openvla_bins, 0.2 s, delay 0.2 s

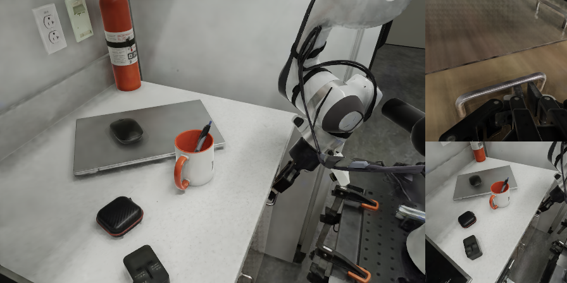R 152 133 782, -54 74 40, -35 24 -91, 8. Camera 667, 0 -79 -61

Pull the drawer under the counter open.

146 133 121 130 135 109 26
